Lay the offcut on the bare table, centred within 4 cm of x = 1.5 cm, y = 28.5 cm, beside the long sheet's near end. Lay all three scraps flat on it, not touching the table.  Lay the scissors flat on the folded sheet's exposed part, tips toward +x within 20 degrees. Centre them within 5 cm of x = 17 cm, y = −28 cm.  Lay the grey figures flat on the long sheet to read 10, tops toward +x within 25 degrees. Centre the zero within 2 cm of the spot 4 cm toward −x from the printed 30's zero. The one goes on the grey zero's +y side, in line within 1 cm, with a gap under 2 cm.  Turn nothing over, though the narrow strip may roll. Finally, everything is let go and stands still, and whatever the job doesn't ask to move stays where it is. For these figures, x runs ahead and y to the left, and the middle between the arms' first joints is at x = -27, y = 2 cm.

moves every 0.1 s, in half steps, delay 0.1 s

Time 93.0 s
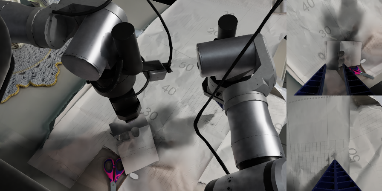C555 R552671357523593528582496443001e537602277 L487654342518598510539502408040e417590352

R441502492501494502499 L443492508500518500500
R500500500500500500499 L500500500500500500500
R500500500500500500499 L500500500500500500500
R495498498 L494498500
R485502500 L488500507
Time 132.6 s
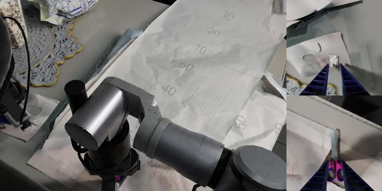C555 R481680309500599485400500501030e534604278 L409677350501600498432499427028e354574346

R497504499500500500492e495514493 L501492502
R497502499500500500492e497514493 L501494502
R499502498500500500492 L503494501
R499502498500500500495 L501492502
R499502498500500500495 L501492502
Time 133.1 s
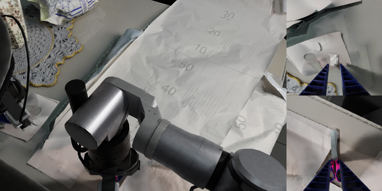C555 R480680309500599485400500501023e534605278 L409676350501600498432499427028e354573346

R499500498500500500506 L501492502
L503492501
R499484498 L501478502
R499468498 L501464502
R499472503 L502474504
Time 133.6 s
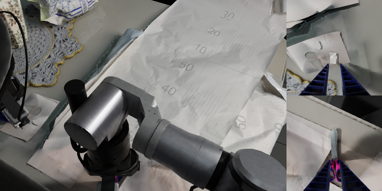C555 R480678308500599484400500501022e534605278 L409672350501600498432499427028e353572346

R500488504 L503490503
R501496502
R501496502
R501496502
hold
hold
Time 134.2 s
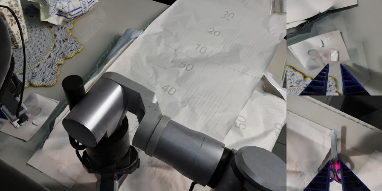C555 R480676308500599484400500501022e534604278 L409671350501600498432499427028e354571346

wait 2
R517490504500484500490 L520488496
R533480506500468500490 L541478490
R541480509500462500490 L557480487501498497500
R540484508500462500490 L557488487
R541486509500464500490e526456496 L557494487
R541488511500464500490e526452496 L558496489500498500500
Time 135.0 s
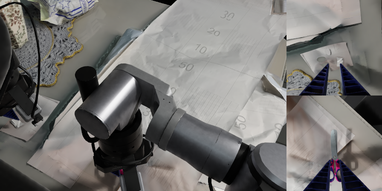C555 R489672310505599485405499468022e539597277 L422667347501600499433500426028e362575351

R545492510502462499490 L556500490
R544494508500462500490 L556502490500498500500
R543496506500464500490 L556504490500496500500
R542496509500464500490 L556506490
R544498508500464500490 L555506491502498499500
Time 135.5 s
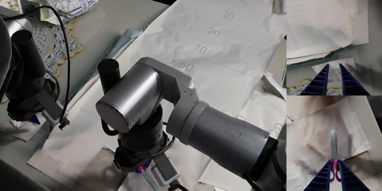C555 R501670312510599488422500437022e544590274 L436668344501600498435499424028e376582356

R544500508500464500490 L555506491503496501500e556534505
R544502508500464500490 L556506490e557534503
R544502508500464500490 L557508487
R544500508500464500490 L555506491500496500500
R543500506500464500490 L555506491
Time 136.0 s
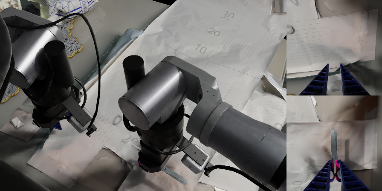C555 R512670314513599492449500414022e548586270 L450669341501600499437500423028e391588357

R543502506502464499490 L556508490
R544502508500464500490 L556508490500496500500
R544502508500462500490 L555508491
R546502507500464500490 L553508492
R546502507499464498490 L555508491500496500500
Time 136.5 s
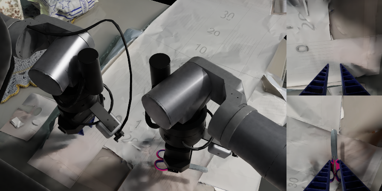C555 R523669316515599497482500402022e551583265 L464671337501600499438500422028e405591355

R545504505499464498490 L555506491
R543502506500464500490 L555506491503496501500
R546502507500464500490 L555506491
R545504505500464500490 L555508491500496500500
R545504503500464500490 L555508491
